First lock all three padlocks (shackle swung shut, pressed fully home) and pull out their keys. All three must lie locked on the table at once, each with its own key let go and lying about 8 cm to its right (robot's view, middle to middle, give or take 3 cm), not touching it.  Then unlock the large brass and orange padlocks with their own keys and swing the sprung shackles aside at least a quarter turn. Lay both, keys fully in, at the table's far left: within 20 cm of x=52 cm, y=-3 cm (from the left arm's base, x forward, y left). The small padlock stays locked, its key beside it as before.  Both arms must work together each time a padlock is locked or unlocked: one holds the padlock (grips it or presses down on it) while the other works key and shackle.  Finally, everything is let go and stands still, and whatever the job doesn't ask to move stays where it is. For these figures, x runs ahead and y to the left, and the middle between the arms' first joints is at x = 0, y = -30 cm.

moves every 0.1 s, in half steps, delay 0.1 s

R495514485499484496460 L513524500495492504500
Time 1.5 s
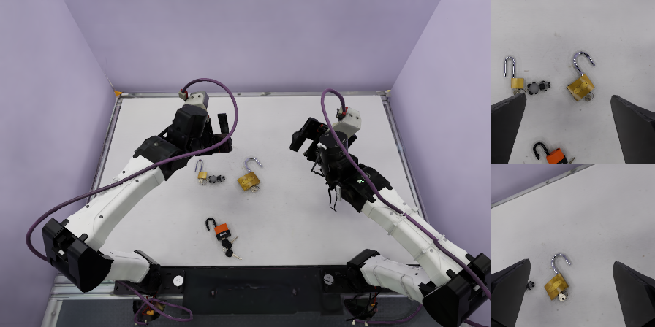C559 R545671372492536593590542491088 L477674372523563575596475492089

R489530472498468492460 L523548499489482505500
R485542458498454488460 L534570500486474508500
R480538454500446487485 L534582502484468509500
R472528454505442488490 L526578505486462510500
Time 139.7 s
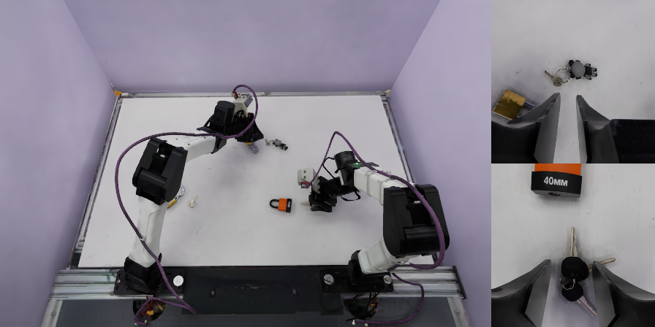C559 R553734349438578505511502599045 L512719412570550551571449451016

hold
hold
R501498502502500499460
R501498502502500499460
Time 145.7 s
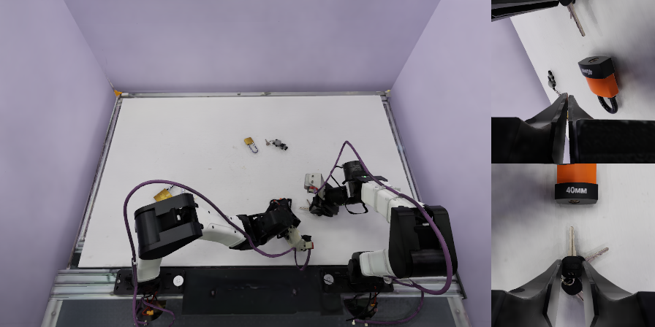C559 R552731343429569512518502598023 L534722346557554562461584463000

R500510508552494491490
R500506521541494490490
R501502525529496491490
R504498526517498493490
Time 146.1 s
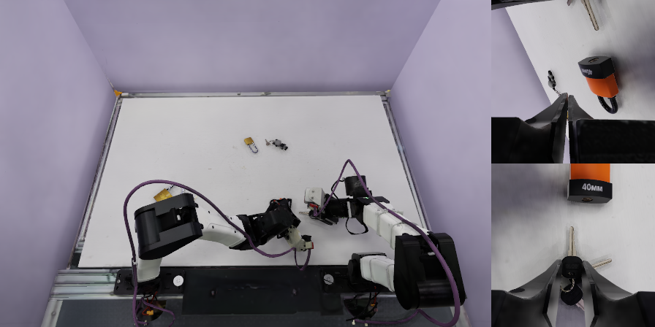C559 R552733340429567523516484597023 L534722346557554562461584463000

R504502520510498493490
R504504513508498493514
R503504511507498494514
R502504508505498494514
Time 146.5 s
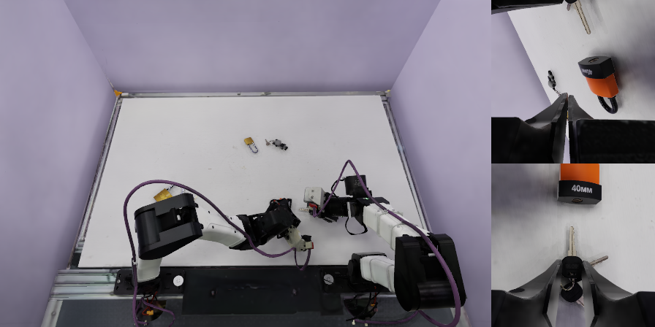C559 R552732343430567526516479596029 L534722346557554562461584463000

R501504504
R500504500
hold
hold
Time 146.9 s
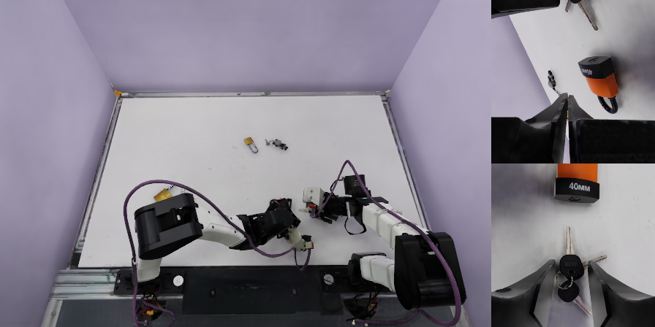C559 R552733343431568527515477596037 L534722346557554562461584463000

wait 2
R502484499495500504500
R504468499490500507500
R508466500479502515500
R509464503473502521500
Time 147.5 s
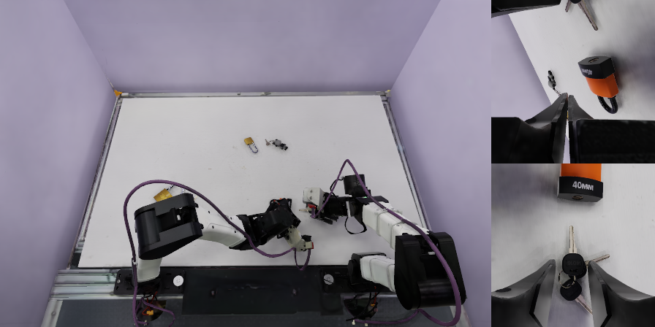C559 R553732343432569525515479597037 L534722346557554562461584463000

R510474497466502527500
R505478488461500530500
R498478486473498527500
R490476488484496522500
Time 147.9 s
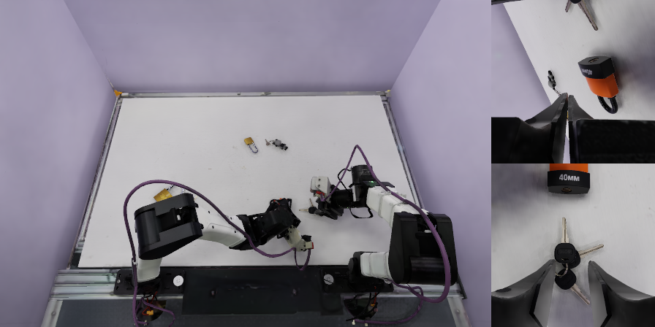C559 R556730344427566517519495598037 L534722346557554562461584463000

R488476489494496514500
R488478493495498512500
R491478498497500511500
R492478500499500511500
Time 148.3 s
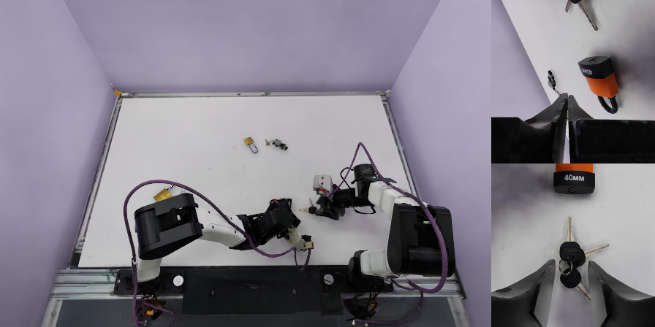C559 R556730343425564514518500598037 L534722346557554562461584463000

R492480502500500508500
R494488502
R498492501
R501496502
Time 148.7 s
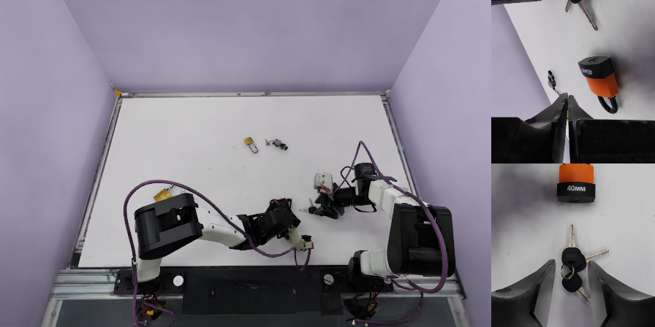C559 R555728343422561513517501599037 L534722346557554562461584463000

hold
hold
hold
hold
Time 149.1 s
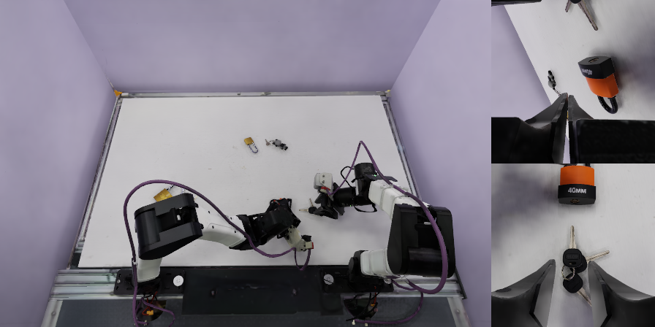C559 R554727343422561513517501599037 L534722346557554562461584463000

hold
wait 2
R497508503497500484509
R490514503493498471509
R490520503493498462507
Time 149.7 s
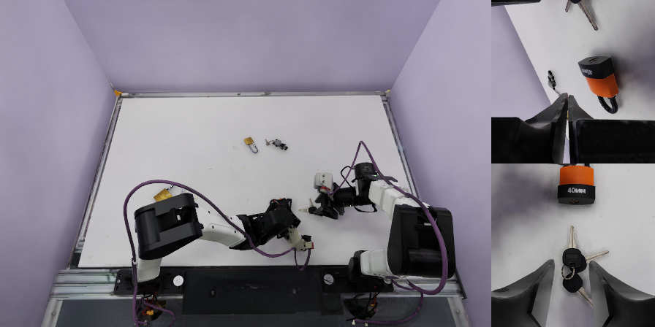C559 R554727343423562512517501599042 L534722346557554562461584463000

R493524506492500461500
R502528508493504462500
R509528508495506470500
R511530509498506478500
